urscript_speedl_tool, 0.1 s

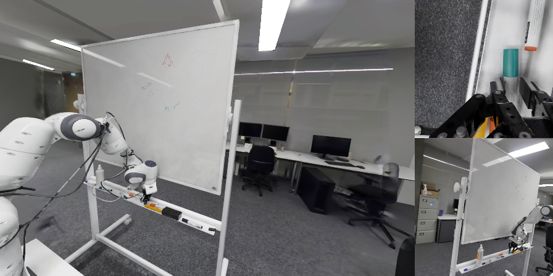R -386 660 847, -18 96 23, 18 -20 96, 27. Camera 669, 1 19 98, 100 -8 0

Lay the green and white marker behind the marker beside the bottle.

speedl(in_tool([-0.002, 0.001, 0.003, 0.00, 0.00, 0.00]), a=5)
rq_move(183)
